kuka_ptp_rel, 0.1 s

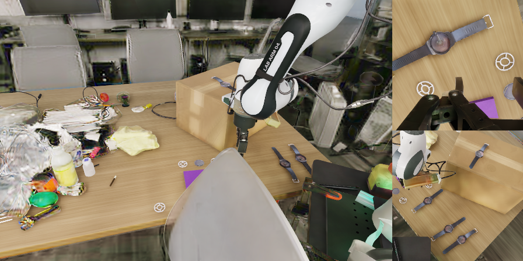R joints -15 25 -4 -139 2 166 -38, 455 -157 154, 1 1 -100, -33 94 1, 55. Camera 309 544 700, 35 -76 -55, -90 -43 3

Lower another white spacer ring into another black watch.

PTP_REL {A1 0.35, A2 1.61, A3 0.21, A4 0.29, A5 -0.46, A6 1.26, A7 -0.39}
GRIP(54.9)
